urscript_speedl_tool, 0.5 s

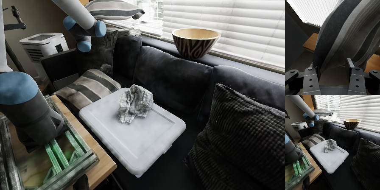R -402 159 1115, -13 -40 91, 22 88 42, 36. Camera 441, -3 61 79, 100 6 0

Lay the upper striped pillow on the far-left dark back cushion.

speedl(in_tool([0.081, 0.174, 0.050, 0.15, -0.25, -0.01]), a=5)
rq_move(255)
